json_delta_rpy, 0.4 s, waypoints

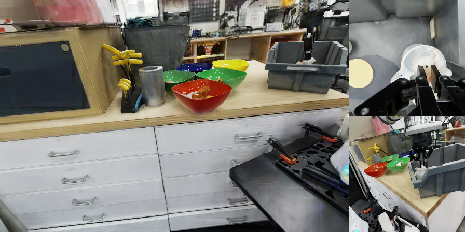R 361 -251 143, -16 -4 -99, -46 89 3, 13. Camera -96 574 309, 82 -33 -48, -41 -91 -8

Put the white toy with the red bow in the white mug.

{"arm": {"position": {"x": 4.8, "y": -6.4, "z": -39.2}, "rotation": {"roll": -0.2, "pitch": -0.7, "yaw": -0.2}, "grip": 0.00}}
